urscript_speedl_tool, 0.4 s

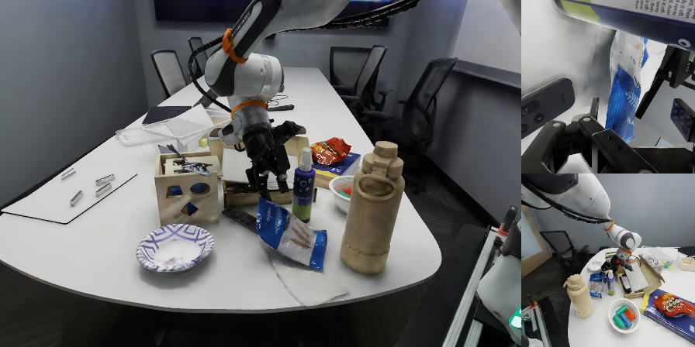R 43 351 616, 30 68 -66, 49 -71 -51, 69. Camera 448, 1 43 90, 100 -2 0

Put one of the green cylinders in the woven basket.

speedl(in_tool([0.061, -0.053, -0.115, 0.21, -0.12, 0.37]), a=5)
rq_move(53)
